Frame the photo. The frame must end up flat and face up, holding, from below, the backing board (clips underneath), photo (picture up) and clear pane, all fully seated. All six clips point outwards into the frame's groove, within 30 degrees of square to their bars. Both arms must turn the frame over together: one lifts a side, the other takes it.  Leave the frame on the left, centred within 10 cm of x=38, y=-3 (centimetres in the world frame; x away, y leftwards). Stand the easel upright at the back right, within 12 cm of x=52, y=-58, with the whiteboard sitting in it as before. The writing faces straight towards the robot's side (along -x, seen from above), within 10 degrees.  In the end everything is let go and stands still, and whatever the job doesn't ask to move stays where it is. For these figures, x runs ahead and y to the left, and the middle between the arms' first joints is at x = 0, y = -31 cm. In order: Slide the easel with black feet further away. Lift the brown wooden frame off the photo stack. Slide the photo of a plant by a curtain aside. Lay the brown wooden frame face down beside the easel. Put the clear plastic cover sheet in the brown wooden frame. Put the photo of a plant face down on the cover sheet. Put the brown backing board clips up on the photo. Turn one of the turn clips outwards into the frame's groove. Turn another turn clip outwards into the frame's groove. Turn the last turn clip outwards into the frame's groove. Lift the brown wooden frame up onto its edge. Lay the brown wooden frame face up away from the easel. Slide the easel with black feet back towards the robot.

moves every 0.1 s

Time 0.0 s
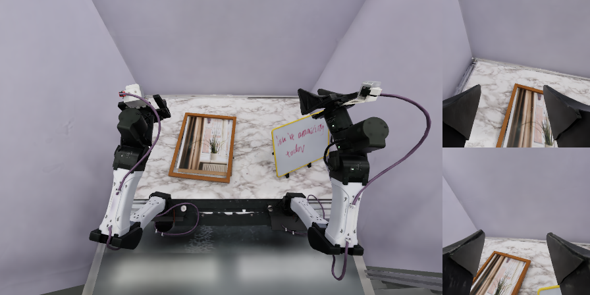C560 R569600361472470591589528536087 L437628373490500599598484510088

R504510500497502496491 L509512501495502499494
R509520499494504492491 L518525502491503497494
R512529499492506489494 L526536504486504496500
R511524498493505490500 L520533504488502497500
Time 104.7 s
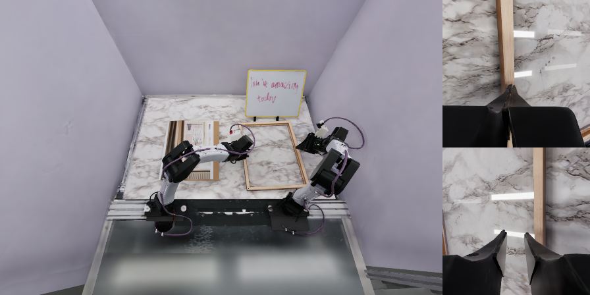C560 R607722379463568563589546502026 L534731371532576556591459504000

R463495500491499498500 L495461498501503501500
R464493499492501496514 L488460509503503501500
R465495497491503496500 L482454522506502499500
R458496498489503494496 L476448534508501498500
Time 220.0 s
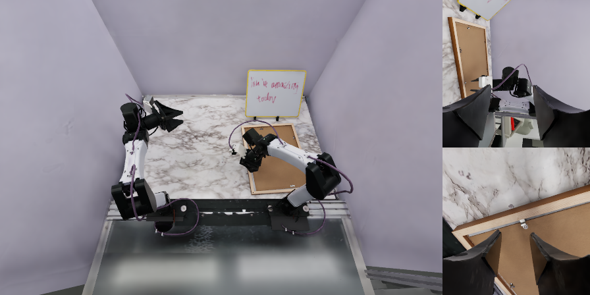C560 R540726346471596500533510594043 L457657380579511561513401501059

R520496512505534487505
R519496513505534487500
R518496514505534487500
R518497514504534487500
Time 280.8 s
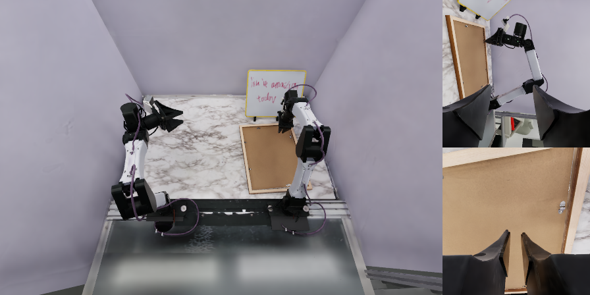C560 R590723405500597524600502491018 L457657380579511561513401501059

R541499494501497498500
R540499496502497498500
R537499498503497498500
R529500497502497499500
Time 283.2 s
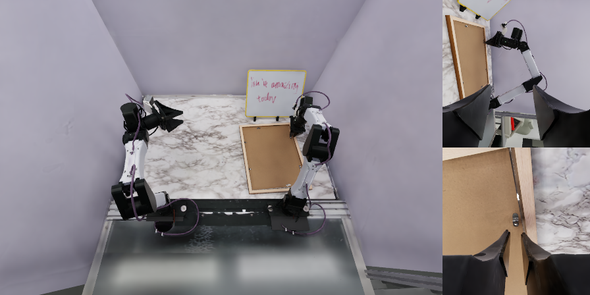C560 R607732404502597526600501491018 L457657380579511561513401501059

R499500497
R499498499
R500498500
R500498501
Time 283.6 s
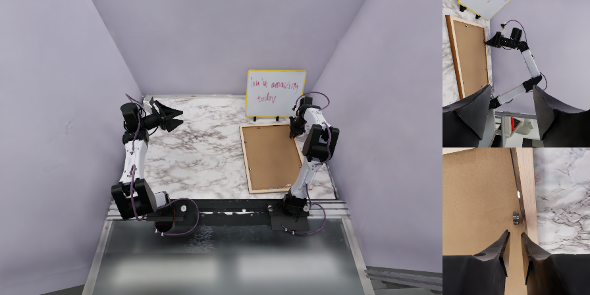C560 R607732403501597525600501491018 L457657380579511561513401501059

R500498502
R500498502
R500498502
R500498502
R500498502
R500499505501498500500
R500500508502495500500
R499502511502494499500
R499504513502494499500
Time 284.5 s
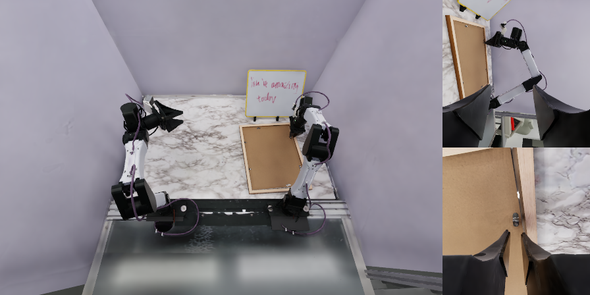C560 R607732403501597525600501493018 L457657380579511561513401501059

R499503512502495500500
R499504510502496500500
R499505508502497500500
R498504507503497500500
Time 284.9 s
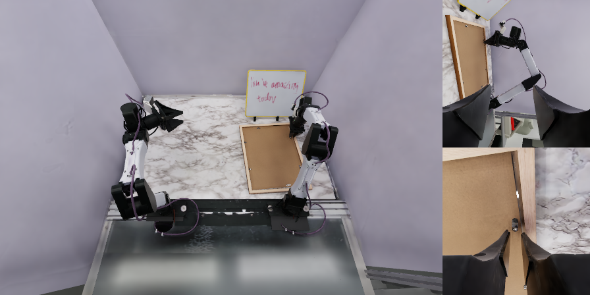C560 R607734404501597524600501495018 L457657380579511561513401501059

R498506506502497500500
R498508505502498500500
R497509504
R497509503
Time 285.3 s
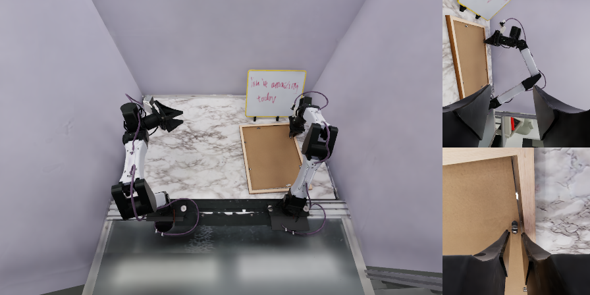C560 R608734405501597525600500495018 L457657380579511561513401501059

R497508502
R497508501
R497508500
R498508500
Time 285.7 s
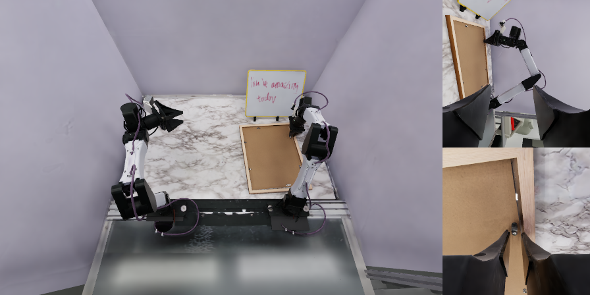C560 R608734406501597526600500495018 L457657380579511561513401501059

R498507500
R499505500
R499502501
hold
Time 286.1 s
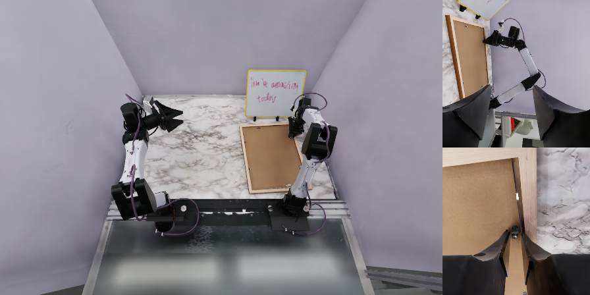C560 R607736406500597526600501496018 L457657380579511561513401501059

hold
hold
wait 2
R499499499
R499499499500500500483
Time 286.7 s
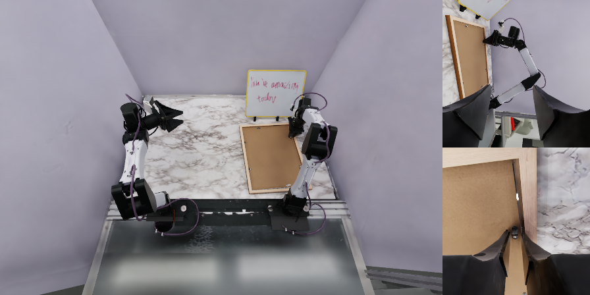C560 R608736406500597526600501496014 L457657380579511561513401501059

R499499499500499500483
R499499499500500500491
R499499499500500500492
R499499499500500500492
R499499499500500500492
R499498499
R499498500
R499498500
R499498500
R499498500
R499498500
R499498500
R499498499
R499498500
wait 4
R501498500500508500492
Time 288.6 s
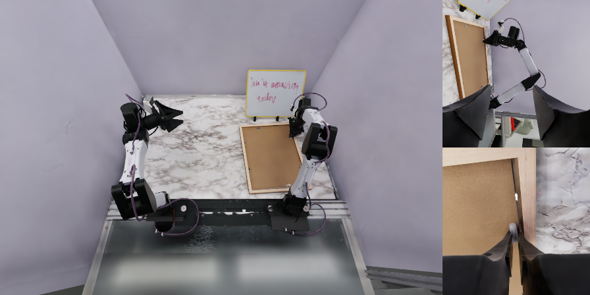C560 R608736406500597526600500497009 L457657380579511561513401501059

R502498500500515500492
R503498500500521501492
R503498500500524501492
R505498500500527501492
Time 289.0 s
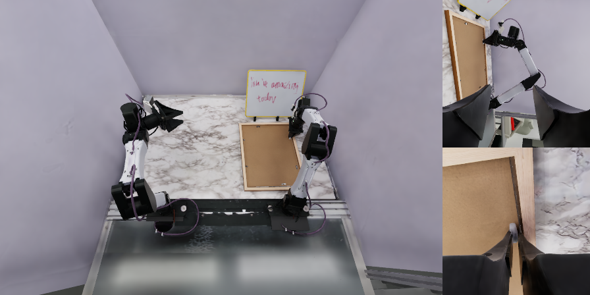C560 R606736405501597525599502487009 L457657380579511561513401501059

R508498500500528500492
R511498499500529499492
R513498499500529498492
R514498499500530498492
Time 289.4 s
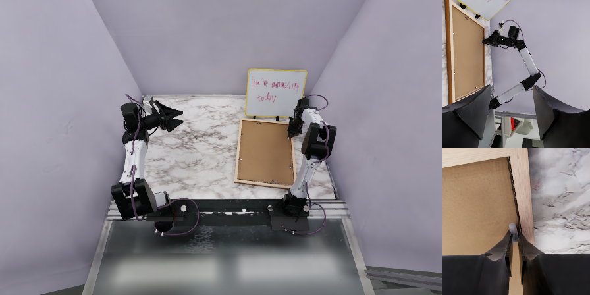C560 R605736405503597524596504471009 L457657380579511561513401501059

R515498499500531497492
R516498500501532497492
R517498500501532497491
R517497501501531496491
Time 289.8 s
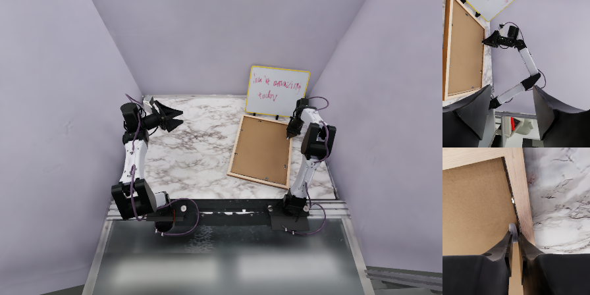C560 R604736404507597522589504455010 L457657380579511561513401501059

R519497502501529496491
R519497502502525495491
R518498503502520496491
R518498504502516495491
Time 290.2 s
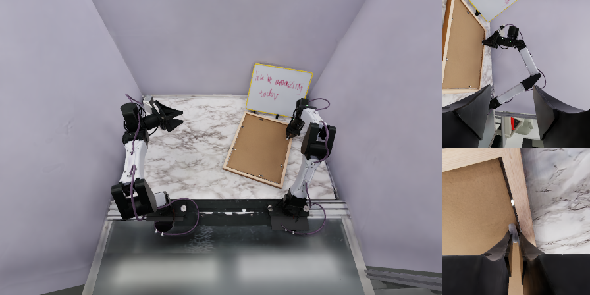C560 R604736404509598519584503446010 L457657380579511561513401501059

R518498505503515495491
R518498505503515495491
R519498505503514495491
R518498505503513495491
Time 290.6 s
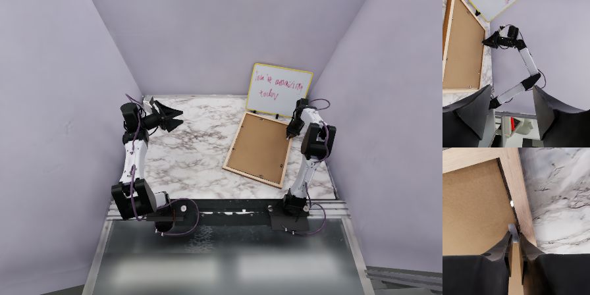C560 R604736404510598519582503443010 L457657380579511561513401501059

R517498505503512495491
R516498505503510496491
R514498506503507497490
R512498506503505498490
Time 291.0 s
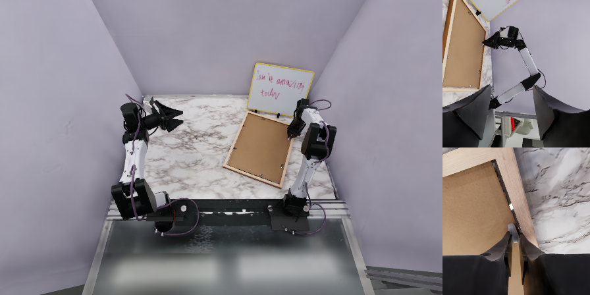C560 R607736403514597518578500437011 L457657380579511561513401501059

R508498507503503499490
R503498508503500499490
R498498509503498500490
R496498509503497501490
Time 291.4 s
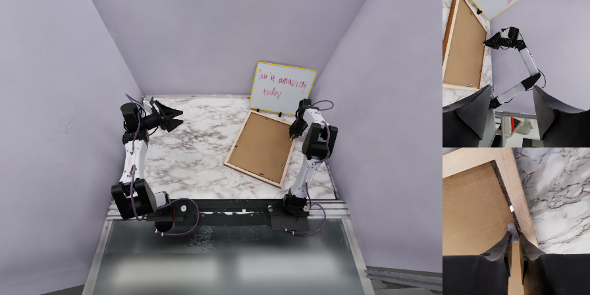C560 R610736403516597517575499434011 L457657380579511561513401501059

R496499508503497501490
R496499508503497501490
R496500507502497501490
R496500507502497501490
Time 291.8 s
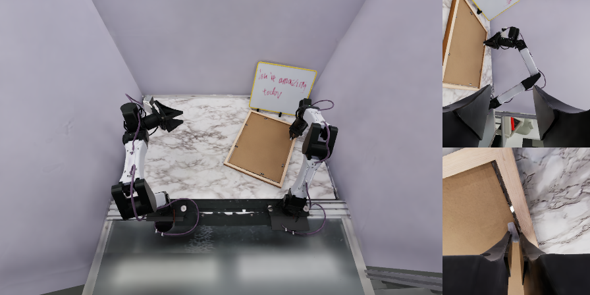C560 R610736403517597518575499434011 L457657380579511561513401501059

R496500506502498501490
R495501505502498501490
R495503503
R495503503
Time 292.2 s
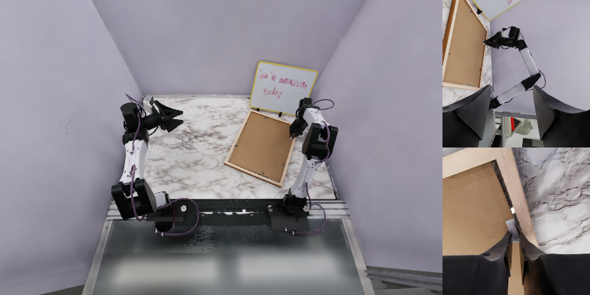C560 R610735404517597519575500434011 L457657380579511561513401501059

R495503502
R496503501
R496503500
R497503499
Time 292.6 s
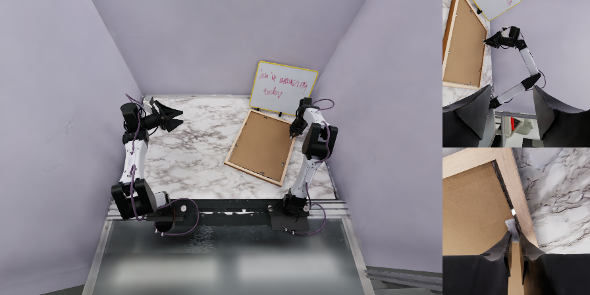C560 R610735405517596521575501434011 L457657380579511561513401501059

R498503498
R498503496
R499503496
R498503495
